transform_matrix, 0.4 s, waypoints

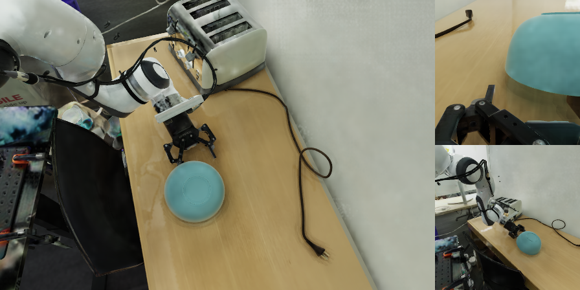R 647 66 31, 44 -84 -33, -89 -46 -2, 85. Camera 667 -263 804, 3 45 -89, 100 -6 0
matrix: 0.132 -0.888 0.440 0.647 -0.301 -0.459 -0.836 0.066 0.944 -0.022 -0.328 0.031; gripper: 0.085

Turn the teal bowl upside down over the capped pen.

matrix: 0.171 -0.901 0.400 0.635 -0.353 -0.435 -0.829 0.100 0.920 0.001 -0.392 0.017
